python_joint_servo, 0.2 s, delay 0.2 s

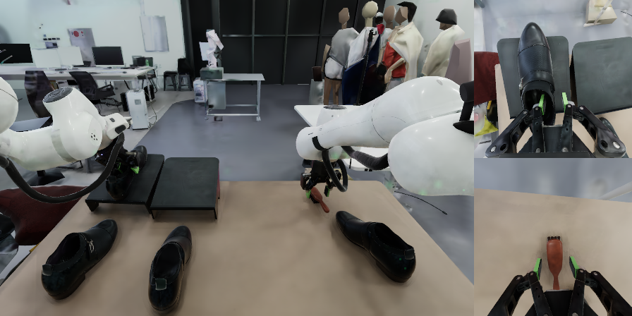R joints 20 34 -13 -90 9 129 -4, 711 -296 28, 8 1 -100, 13 -99 0, 61. L joints -1 5 -1 -123 -16 157 14, 673 368 155, 48 -14 -86, -8 -99 11, 36. Camera -100 -15 591, 89 2 -45, 2 -100 -1
right.servo_j([0.351, 0.593, -0.231, -1.567, 0.161, 2.252, -0.069])
right.gripper.move(0.061)
left.servo_j([-0.023, 0.083, -0.021, -2.139, -0.284, 2.744, 0.249])
left.gripper.move(0.036)

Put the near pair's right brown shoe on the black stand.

right.servo_j([0.361, 0.326, -0.235, -1.775, 0.127, 2.256, -0.107])
right.gripper.move(0.036)
left.servo_j([-0.017, -0.023, 0.007, -2.052, -0.233, 2.549, 0.209])
left.gripper.move(0.076)
